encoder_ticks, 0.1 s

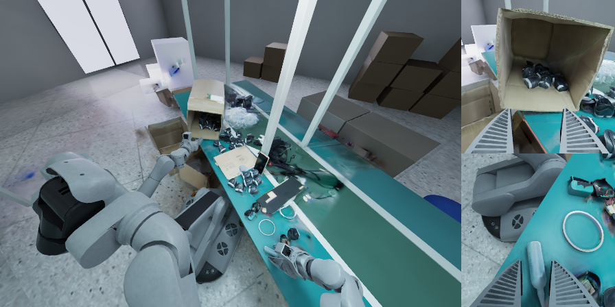R joints -161 -63 56 -95 10 24 68, 225 -472 28, 15 41 -90, 99 -8 13, 44. L joints 95 -5 13 -130 -9 48 43, 591 265 151, 84 39 -37, 42 -91 0, 77. Camera -2 -358 871, 59 33 -73, 50 -87 1
211,1331,2682,968,2161,2325,2816,44,3131,1997,2191,570,1944,2589,2543,77

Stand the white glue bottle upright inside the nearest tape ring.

213,1328,2674,967,2159,2322,2810,39,3131,1997,2191,570,1944,2589,2543,79
